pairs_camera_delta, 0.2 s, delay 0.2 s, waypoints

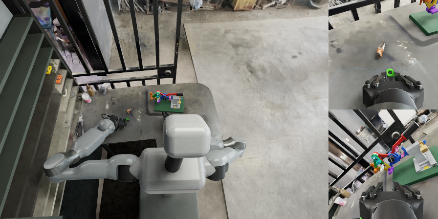R -2 21 1308, -41 -57 71, 74 24 63, 26. L -291 84 1409, 26 -13 96, 91 36 -20, 22. Camera 1283, 0 -49 -87

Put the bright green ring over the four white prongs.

R: position x=-1 y=+0 z=+0 grip=+1 | L: position x=+2 y=-31 z=-47 rotation rx=+0.7 ry=+0.1 rz=+0.0 grip=-8
